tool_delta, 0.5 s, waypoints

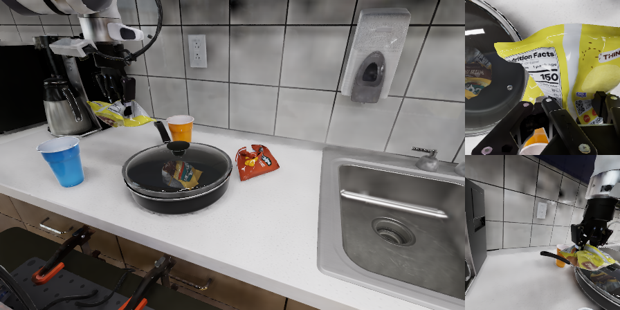R -301 184 611, 1 100 1, -83 0 56, 41. Camera 370, 1 46 89, 100 -1 0

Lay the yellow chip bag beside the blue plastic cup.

R499552620500502504500
